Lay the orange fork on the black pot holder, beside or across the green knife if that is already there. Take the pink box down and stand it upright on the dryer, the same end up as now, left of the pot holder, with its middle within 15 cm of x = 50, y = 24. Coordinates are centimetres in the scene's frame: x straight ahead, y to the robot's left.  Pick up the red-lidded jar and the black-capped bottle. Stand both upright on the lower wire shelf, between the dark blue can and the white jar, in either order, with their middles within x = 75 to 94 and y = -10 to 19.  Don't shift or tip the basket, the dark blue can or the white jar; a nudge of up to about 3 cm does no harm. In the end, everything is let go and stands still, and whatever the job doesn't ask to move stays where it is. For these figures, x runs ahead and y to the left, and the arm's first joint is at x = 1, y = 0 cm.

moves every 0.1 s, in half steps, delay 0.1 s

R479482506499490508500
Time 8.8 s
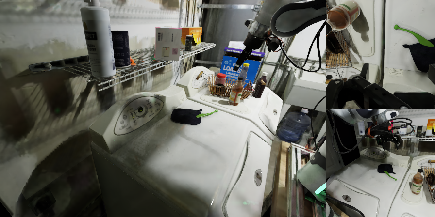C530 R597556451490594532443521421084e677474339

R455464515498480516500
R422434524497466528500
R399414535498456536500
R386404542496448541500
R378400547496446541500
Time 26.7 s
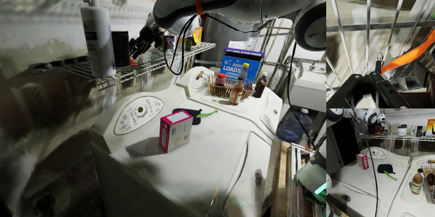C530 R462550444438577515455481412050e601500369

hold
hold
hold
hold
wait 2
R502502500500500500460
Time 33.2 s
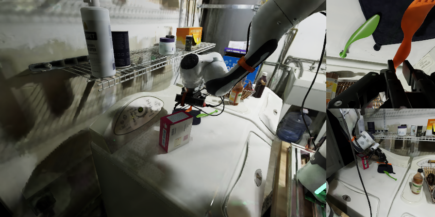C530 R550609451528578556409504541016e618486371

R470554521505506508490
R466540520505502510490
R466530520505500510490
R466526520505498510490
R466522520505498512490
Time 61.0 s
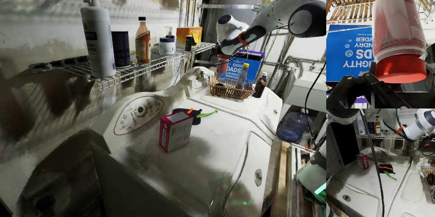C530 R614562548537571560415500553064e632495399

R406368393502452498490
R408366391504450498490
R410364393506448497490
R411362397508446497490
R411364399510446499490
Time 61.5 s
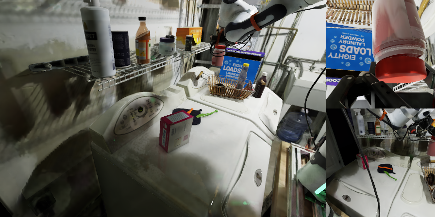C530 R594544527520574564405501530064e639482383

R409368401510446499490
R405384399510448501490
R399396398510448501490
R390418393508448503490
R386432391508450503490
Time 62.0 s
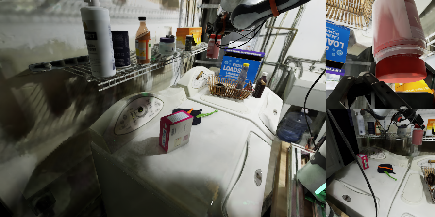C530 R574529505501573568400501501064e648475368

R384440389509450505490
R384442389509450505490
R382442390509450505490
R382440392509450505490
R381438396509450507490
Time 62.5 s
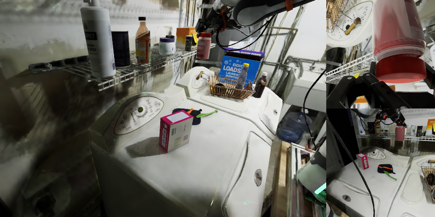C530 R552526479482574565404501472064e653472360

R381436400509452507490
R379438422509458507490
R378440444511464507490
R374442485511472509490
R366444522511480509490
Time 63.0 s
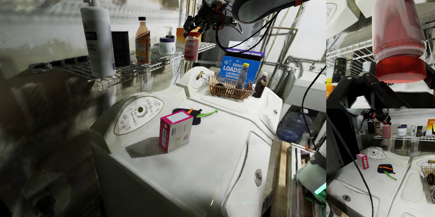C530 R531524456467575558414501449064e653472358

R359448555509488509490
R353452574509492507490
R357456579509494507490
R365458578509496505490
R385462572509496505490
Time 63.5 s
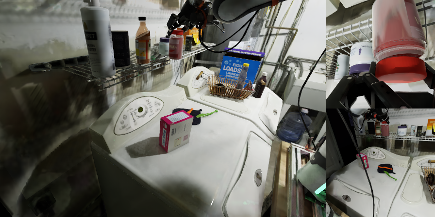C530 R512523458462574556417500444064e640475364

R400464567509498505490
R422468558509498505490
R437472553509498505490
R452476545509498505490
R464478540509498505490
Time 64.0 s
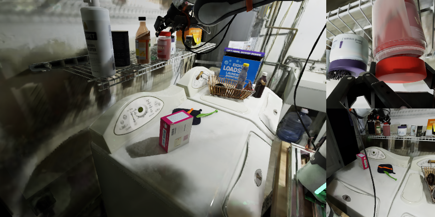C530 R499526463462573556417500444064e628480370

R472480537507498505490
R475488535507498505490
R477492535506498503490
R477498533506498503490
R477496533506498503490
R477496533506498503490
R477496533506498503490
R477496533506498503490
R477496533506498503490
R477496533506498503490
R477496533506498503490
R477496533506498503490
R479496530506498503520
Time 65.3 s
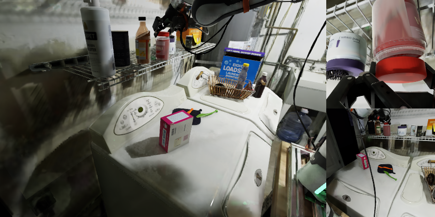C530 R498526464462573556417500444064e627481371

R481496528506498503520
R485496526506498503520
R488492521507498505514
R501478508509498507505
R512466497509500507500
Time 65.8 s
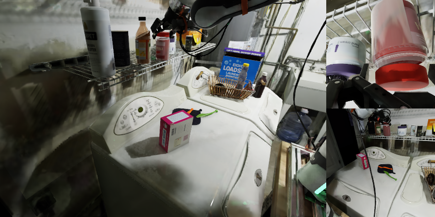C530 R498529463463574555417500444084e627481371

R539458474509500507500
R566450457509500507500
R597448444509500507500
R620450437509498507500
R625456443509498507500
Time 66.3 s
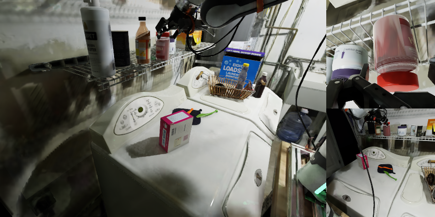C530 R505528454463574556417501444084e635477365

R619462449509498509500
R581466471509498509500
R545470491509498509500
R515470508509498509500
R496470519509498509500
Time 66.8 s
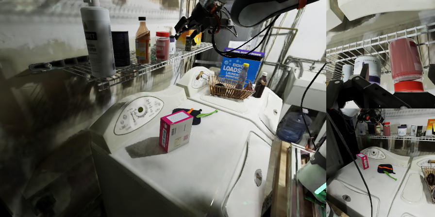C530 R523526444463574556417501444084e653472356

R489468525509498509500
R487464528509498509500
R491468525507498507500
R492476523507500505500
R494484515
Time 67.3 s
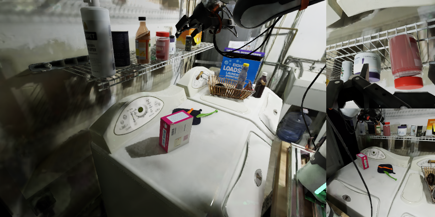C530 R523524445460572557418500443084e654472356

R495492509
R494498505
R496502502
R496504502
R496504500
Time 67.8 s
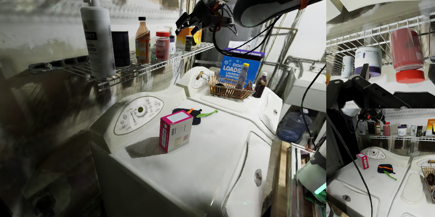C530 R523522446459570558418500443084e654472356

R496504500
hold
hold
hold
hold
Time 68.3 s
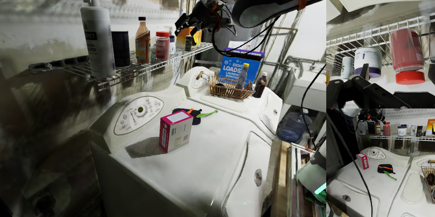C530 R522522447460570558418500443084e654472356

hold
hold
hold
hold
hold
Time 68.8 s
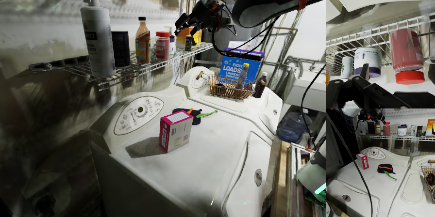C530 R522522447460570558418500443084e653472356

hold
hold
hold
hold
hold
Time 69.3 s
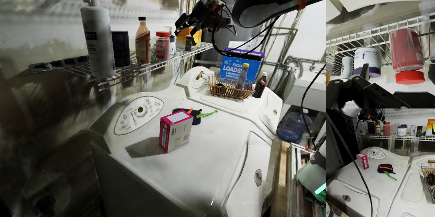C530 R522522447460570558418500443084e653472356

hold
hold
hold
hold
hold
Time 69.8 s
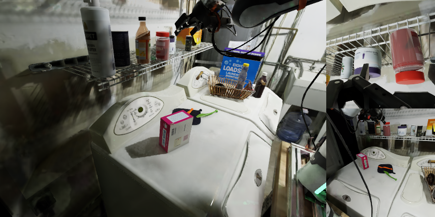C530 R522522447460570558418500443084e653472356

done
